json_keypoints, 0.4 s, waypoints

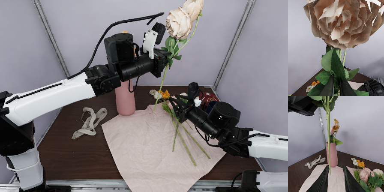R 256 -124 309, 79 60 8, 61 -79 -4, 34. L 293 -88 476, 55 -83 6, -83 -55 -6, 8. Camera -157 0 667, 77 0 -64, 0 -100 1
{"right": {"points": [160.7, -196.6, 299.4, 239.8, -103.1, 310.2, 272.3, -145.7, 308.0]}, "left": {"points": [227.3, 12.3, 467.7, 281.1, -95.6, 474.6, 304.6, -80.1, 476.4]}}

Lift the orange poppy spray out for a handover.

{"right": {"points": [155.0, -203.0, 283.5, 236.8, -111.3, 277.4, 267.8, -155.0, 274.0]}, "left": {"points": [226.0, 38.1, 500.6, 287.0, -64.2, 518.3, 303.1, -52.4, 519.5]}}
